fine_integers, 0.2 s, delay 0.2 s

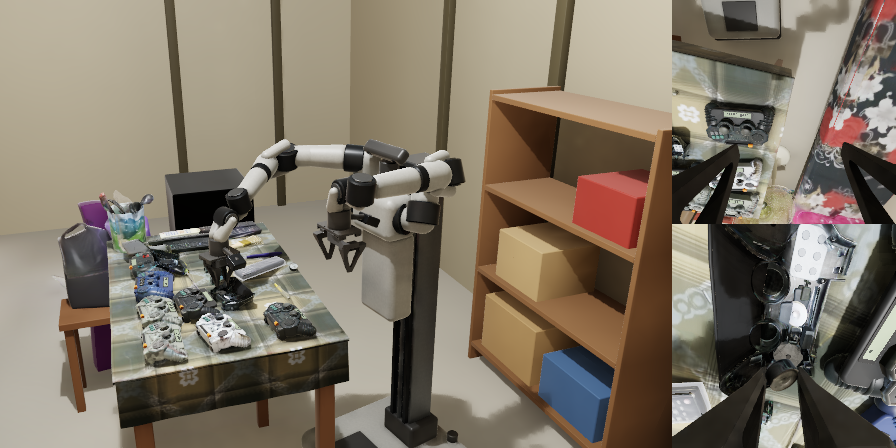R 542 -114 42, 1 1 -100, 99 14 1, 27. L 390 271 211, 0 0 -100, -1 100 0, 89. Base. Camera 1161 1434 816, -51 -79 -34, -84 55 0
54152,-11366,4218,-20606,-23698,-203,2732,38970,27082,21081,83,-31383,36,8910,0,0,0

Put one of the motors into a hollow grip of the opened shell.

54178,-11223,3293,-20586,-23704,-224,2187,38970,27081,21079,87,-31383,51,8904,-2,0,-5
